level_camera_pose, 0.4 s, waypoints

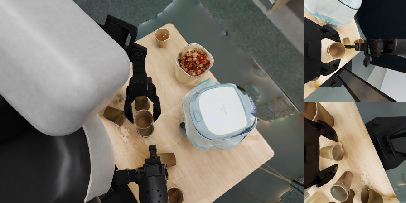R 15 1007 54, 5 97 23, -15 -21 96, 91. L -32 844 185, 4 67 -74, -100 0 -6, 70. Camera 1041, 0 95 30, 100 0 0
R504752263505597523485479596091 L492711296504567426400500494070

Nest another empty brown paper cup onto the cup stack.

R503754264505597522485479597058 L493721294505567426400501494058
